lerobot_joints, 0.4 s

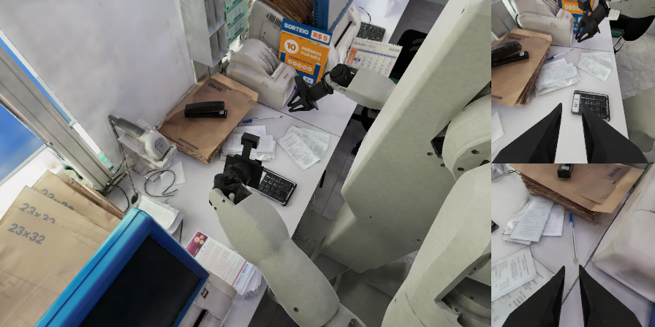R joints 28 -15 -15 114 10 -28 50, 407 -295 64, 62 45 -64, 58 -81 -1, 22. L joints -10 22 -10 -122 -20 30 77, 383 59 176, 12 -78 -62, -99 -15 1, 31. Camera 189 415 843, 27 -44 -86, -86 -51 -1
{"right_j1.pos": 27.6, "right_j2.pos": -14.6, "right_j3.pos": -15.0, "right_j4.pos": 113.9, "right_j5.pos": 10.0, "right_j6.pos": -27.9, "right_j7.pos": 50.1, "right_grip.pos": 25, "left_j1.pos": -10.4, "left_j2.pos": 21.5, "left_j3.pos": -10.5, "left_j4.pos": -121.9, "left_j5.pos": -19.9, "left_j6.pos": 30.3, "left_j7.pos": 77.2, "left_grip.pos": 34}

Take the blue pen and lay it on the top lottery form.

{"right_j1.pos": 24.7, "right_j2.pos": -10.8, "right_j3.pos": -13.1, "right_j4.pos": 108.1, "right_j5.pos": 10.0, "right_j6.pos": -22.9, "right_j7.pos": 45.4, "right_grip.pos": 24, "left_j1.pos": -10.3, "left_j2.pos": 21.9, "left_j3.pos": -10.4, "left_j4.pos": -121.9, "left_j5.pos": -20.2, "left_j6.pos": 30.4, "left_j7.pos": 77.4, "left_grip.pos": 35}
